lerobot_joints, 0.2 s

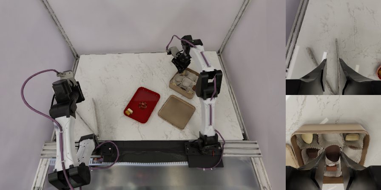R joints 7 135 131 -71 -12 -42, 488 -221 108, 22 26 -94, 79 -61 2, 29. L joints 15 45 52 -43 -1 0, 237 365 234, 79 20 -58, 26 -97 0, 23. Camera -190 -5 945, 50 4 -86, 0 -100 -4
{"right_j1.pos": 7.4, "right_j2.pos": 135.0, "right_j3.pos": 130.8, "right_j4.pos": -70.8, "right_j5.pos": -11.8, "right_j6.pos": -42.4, "right_grip.pos": 33, "left_j1.pos": 14.7, "left_j2.pos": 44.9, "left_j3.pos": 52.2, "left_j4.pos": -42.7, "left_j5.pos": -0.5, "left_j6.pos": -0.1, "left_grip.pos": 27}

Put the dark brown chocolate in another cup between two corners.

{"right_j1.pos": 7.7, "right_j2.pos": 136.4, "right_j3.pos": 130.7, "right_j4.pos": -70.7, "right_j5.pos": -12.8, "right_j6.pos": -42.9, "right_grip.pos": 21, "left_j1.pos": 14.7, "left_j2.pos": 44.9, "left_j3.pos": 52.2, "left_j4.pos": -42.7, "left_j5.pos": -0.5, "left_j6.pos": -0.1, "left_grip.pos": 27}
